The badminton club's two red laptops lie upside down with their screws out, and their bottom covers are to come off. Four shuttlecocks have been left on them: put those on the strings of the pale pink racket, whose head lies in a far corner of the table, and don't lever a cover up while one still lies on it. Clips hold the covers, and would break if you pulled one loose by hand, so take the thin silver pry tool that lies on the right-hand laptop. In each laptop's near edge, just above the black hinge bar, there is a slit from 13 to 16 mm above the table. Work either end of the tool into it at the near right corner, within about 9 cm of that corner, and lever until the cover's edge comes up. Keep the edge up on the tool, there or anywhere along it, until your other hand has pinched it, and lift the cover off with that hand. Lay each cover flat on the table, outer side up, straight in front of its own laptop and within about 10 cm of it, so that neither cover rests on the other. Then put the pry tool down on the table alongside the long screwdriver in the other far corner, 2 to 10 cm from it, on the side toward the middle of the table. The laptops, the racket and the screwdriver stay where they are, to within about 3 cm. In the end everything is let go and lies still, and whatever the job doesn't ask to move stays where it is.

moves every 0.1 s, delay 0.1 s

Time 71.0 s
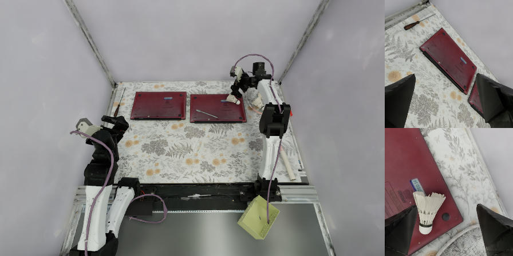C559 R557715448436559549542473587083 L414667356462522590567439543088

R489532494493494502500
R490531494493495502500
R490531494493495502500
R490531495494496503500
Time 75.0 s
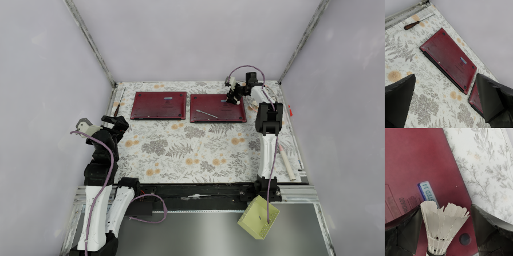C559 R551735446432561541537480591064 L414667356462522590567439543088

R502495503502501499488
R502495503502501499488
R502496502502501499488
R501496501501500499488
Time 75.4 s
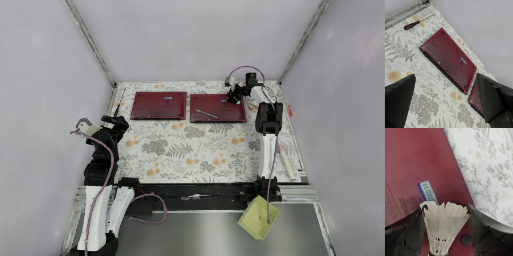C559 R552735447432561541537480591054 L414667356462522590567439543088

R501496500500500500494
R501496500500500500494
R501496500500500500494
R500496500500500500504
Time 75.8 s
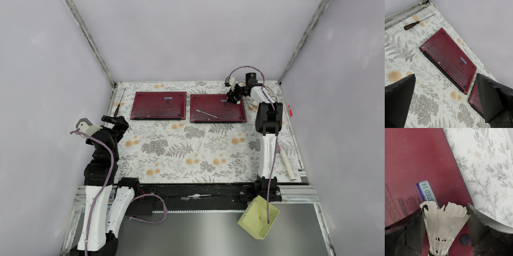C559 R552736447432561541537480591054 L414667356462522590567439543088

R501496500
R500496500
R500496500
R500496500
R501496500
R500496501
R500496501
R500496502
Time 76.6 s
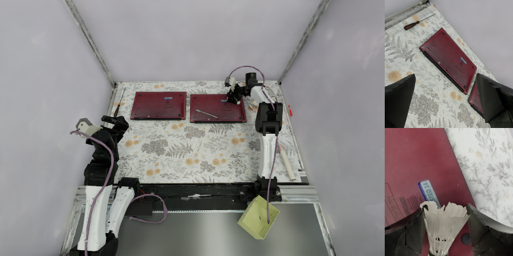C559 R552736446432561541537481591054 L414667356462522590567439543088

R500496502
R500496502
R500497502
R500492502
R500487502
R500483502
R500481500
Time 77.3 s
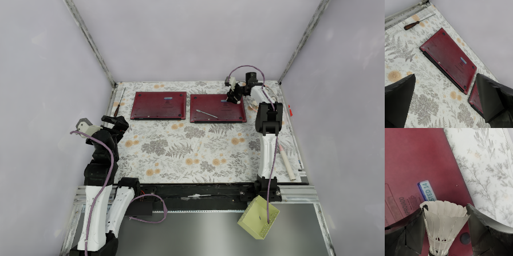C559 R552734447432561541537480591054 L414667356462522590567439543088

R500486499
R500490497
R500492498
R500492498
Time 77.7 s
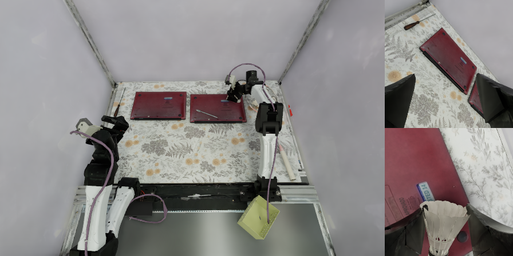C559 R552732447432561541537480591054 L414667356462522590567439543088

R500492499
R500492499
R500492499
R500492500
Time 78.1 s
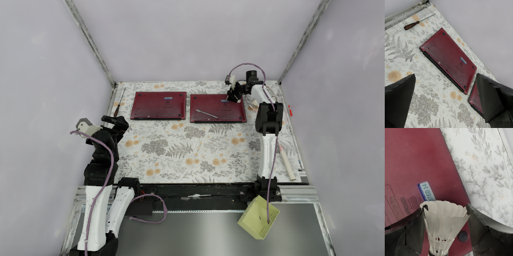C559 R552732447432561541537480591054 L414667356462522590567439543088

R500495500
hold
R500503499
R500503500
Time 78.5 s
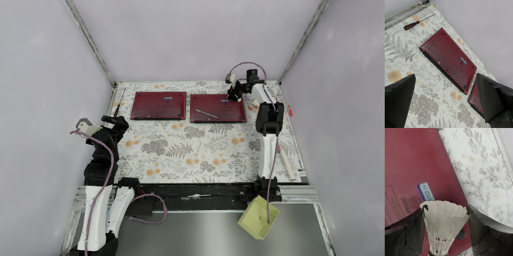C559 R552730447432561542538480590054 L414667356462522590567439543088

R500503500
R500503500
R500503500
R500503500
R500503500
R500503500
R500503500
R508500503500505500500
R515497507500510500500
R526493512500518500500
R533489516500523500500
R542482520501528500500
R546478523503530500500
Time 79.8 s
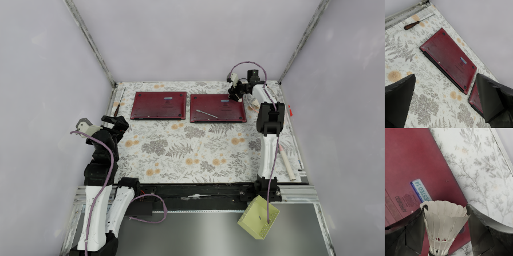C559 R557729450440562550551482584054 L414667356462522590567439543088

R547480523503531500500
R547484522502531500500
R547486522502531500500
R547487522502532500500
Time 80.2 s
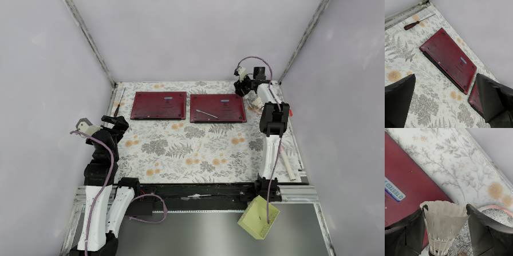C559 R569725455456562565572481567054 L414667356462522590567439543088

R548489524503532500500
R548490526504532500500
R547500527504532500500
R545515524503532500500
